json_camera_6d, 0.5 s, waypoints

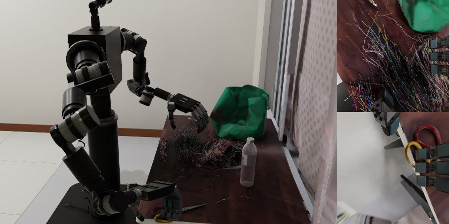R -64 408 1474, -2 99 12, -99 0 -17, 71, tips -113 -55 137, -127 -134 135, -103 -155 136, -79 -173 129. L 83 81 2130, -11 86 49, 99 6 12, 114, tips -110 42 144, -161 174 128, -136 196 128, -107 213 121. Camera 913, 0 -94 -34
{"right": {"position": [-0.064, 0.408, 1.474], "rotation": [0.171, 0.119, -0.978, -0.985, 0.003, -0.172], "gripper": 0.071, "thumb": [-0.113, -0.055, 0.137], "index": [-0.127, -0.134, 0.135], "middle": [-0.103, -0.155, 0.136], "ring": [-0.079, -0.173, 0.129]}, "left": {"position": [0.083, 0.081, 2.130], "rotation": [-0.073, -0.500, 0.863, 0.992, 0.056, 0.117], "gripper": 0.114, "thumb": [-0.110, 0.042, 0.144], "index": [-0.161, 0.174, 0.128], "middle": [-0.136, 0.196, 0.128], "ring": [-0.107, 0.213, 0.121]}}

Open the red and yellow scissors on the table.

{"right": {"position": [-0.076, 0.387, 1.536], "rotation": [0.070, 0.164, -0.984, -0.994, -0.068, -0.082], "gripper": 0.070, "thumb": [-0.113, -0.055, 0.137], "index": [-0.126, -0.133, 0.133], "middle": [-0.103, -0.154, 0.136], "ring": [-0.078, -0.173, 0.129]}, "left": {"position": [0.019, 0.107, 2.046], "rotation": [0.092, -0.523, 0.847, 0.993, 0.108, -0.041], "gripper": 0.114, "thumb": [-0.110, 0.043, 0.144], "index": [-0.160, 0.173, 0.128], "middle": [-0.135, 0.196, 0.128], "ring": [-0.107, 0.213, 0.121]}}
